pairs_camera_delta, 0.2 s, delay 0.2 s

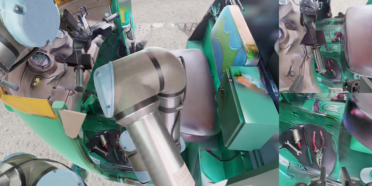R -51 243 1010, -4 21 98, 99 -13 7, 26. L -238 -173 582, 8 21 97, 100 5 -9, 87. Camera 840, -5 -67 -74

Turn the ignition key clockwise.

R: position x=+46 y=-46 z=-87 rotation rx=+1.6 ry=+11.6 rz=+11.0 grip=-1 | L: grip=+1
